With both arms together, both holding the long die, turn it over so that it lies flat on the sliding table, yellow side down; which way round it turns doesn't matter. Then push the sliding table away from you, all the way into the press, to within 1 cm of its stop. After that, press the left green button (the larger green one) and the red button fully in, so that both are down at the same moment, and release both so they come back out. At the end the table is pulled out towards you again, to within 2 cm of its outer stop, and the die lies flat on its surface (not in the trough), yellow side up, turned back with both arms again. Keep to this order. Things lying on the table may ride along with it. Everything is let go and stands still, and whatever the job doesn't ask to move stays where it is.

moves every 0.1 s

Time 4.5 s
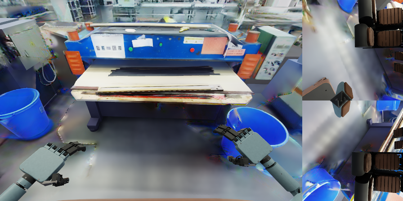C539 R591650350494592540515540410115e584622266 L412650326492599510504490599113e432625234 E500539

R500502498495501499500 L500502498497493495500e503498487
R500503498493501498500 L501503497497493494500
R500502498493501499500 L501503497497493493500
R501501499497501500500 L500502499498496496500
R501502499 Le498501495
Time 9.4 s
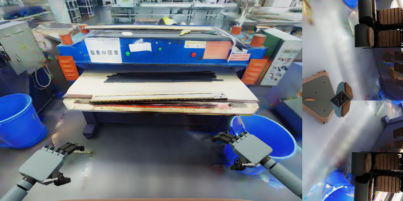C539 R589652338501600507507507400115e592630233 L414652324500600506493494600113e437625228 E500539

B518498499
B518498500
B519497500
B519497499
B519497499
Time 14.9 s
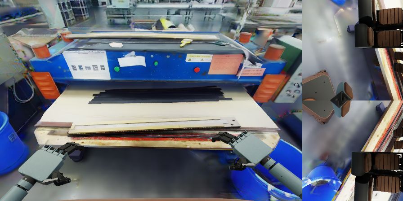C539 R591646338501600507508507401115e595624233 L417646322500600506492494600113e440619226 E500539

B518497500
B519497500
B519497499
B519498499
B519498499
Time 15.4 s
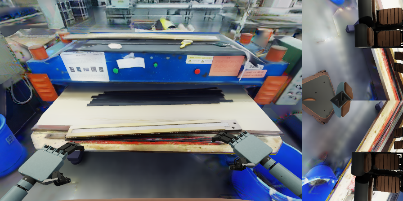C539 R592650336501600507508507401115e596628231 L418649321500600506492494600113e441622225 E500539

B519498499
B519497500
B519497500
B519497499
B519498499
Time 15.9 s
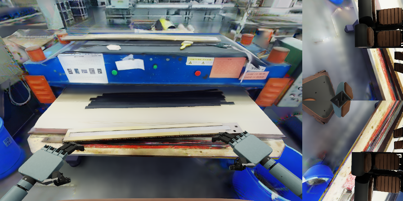C539 R587651338501600507508507401115e591629233 L413651323500600506493494600113e436623227 E500539

B519498499
B519498499
B519497499
B519497500
B519497500
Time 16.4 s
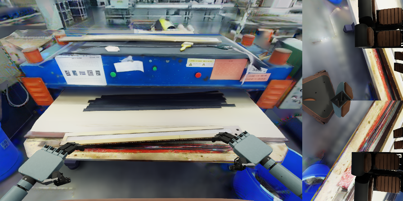C538 R588648339501600507506507400115e590625234 L414647327500600506494494600113e435620231 E500539

B519498499
B519498499
B519498499
B519498500
B519497499
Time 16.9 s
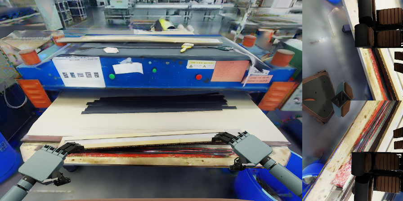C539 R587653336501600507507507401115e591631231 L413652322500600506493494600113e436625226 E500539

B519497499
B519497499
B519497499
B519498499
B519498500
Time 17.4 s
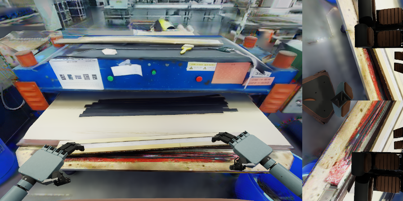C539 R589652338501600507507507400115e592630233 L414651325500600506493494600113e437624229 E500539

B519498500
B519498499
B519497499
B519497499
B519497499
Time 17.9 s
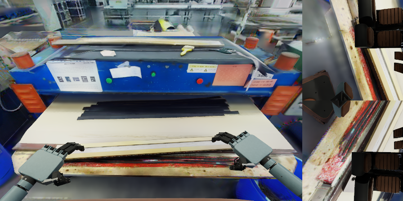C540 R592653334501600507508507401115e596631229 L418652319500600506492494600113e441625223 E500539

B519497499
B519498500
B519498500
B519498499
B519498499
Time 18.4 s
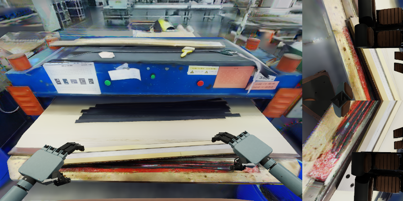C539 R589654341501600507507507401115e592632236 L414653326500600506493494600113e437626230 E500539

B519497499
B519497499
B519497499
B519498500
B519498500
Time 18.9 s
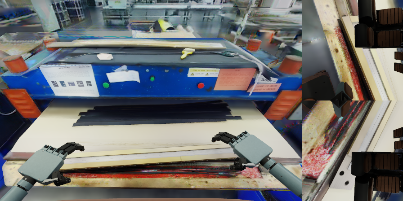C540 R587653337501600507506507400115e589631231 L412652324500600506494494600113e434625228 E500539

B519498499
B519497499
B519497499
B519497499
B519498499
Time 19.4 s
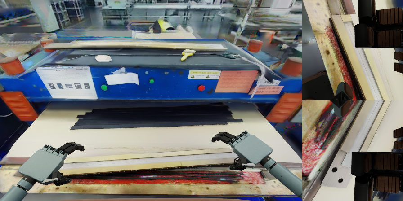C539 R590653336501600507507507400115e593631231 L416652323500600506493494600113e438625227 E500539

B519498500
B519498500
B519497499
B519497499
B514498500
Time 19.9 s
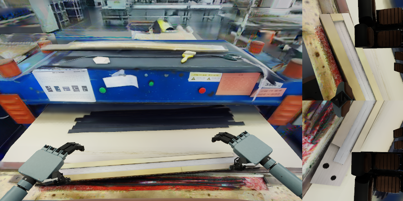C539 R586650337501600507506507400115e588628232 L411650325500600506494494600113e433623228 E500539

B509498500
hold
hold
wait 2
R500505496499500500500 L501506499
R501510493 L502511497
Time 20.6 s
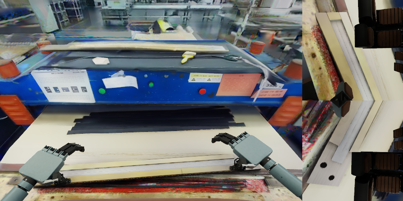C539 R588654335501600506507506400115e591630230 L413654322499600506493494600113e436625226 E500539

R501512492 L503512496
R501511493 L503511496500501500500e493501488
R501511494 L502511497e490502486
R501510496 L502510498
R500508497 L501508498
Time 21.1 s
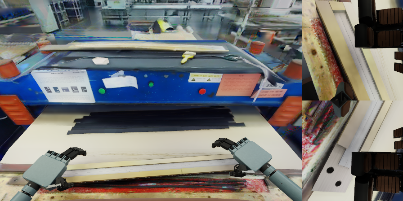C539 R589659333501600506507506400115e591630228 L415659321499600506494494600113e434625223 E500539

R500507499 L501507499
R500507500 L501507500
R500507500 L500507500e493502493
R500507499 L500507500e492502492
R500504500 L501504500
